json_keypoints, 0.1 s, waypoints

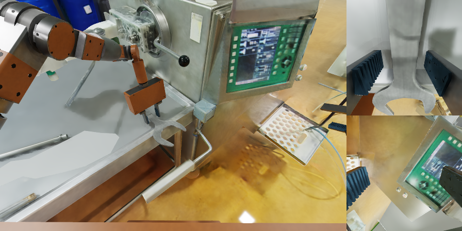R 418 -503 178, 79 37 -48, 15 65 74, 88. L 559 97 25, -13 -12 -98, 67 -75 0, 54. Base. Camera 60 -1 567, 69 0 -73, 0 -100 0
{"right": {"points": [323.1, -547.7, 236.6, 410.1, -538.3, 138.3, 426.1, -467.9, 218.6]}, "left": {"points": [575.1, 111.0, 143.3, 584.0, 69.4, 25.2, 534.9, 124.4, 25.1]}, "base": [0.0, 0.0, 0.000]}

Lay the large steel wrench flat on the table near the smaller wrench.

{"right": {"points": [323.3, -547.7, 237.4, 410.4, -538.2, 139.2, 426.4, -467.9, 219.6]}, "left": {"points": [574.6, 112.0, 142.4, 583.8, 69.5, 24.4, 533.9, 125.2, 24.2]}, "base": [-0.1, 0.0, 0.001]}
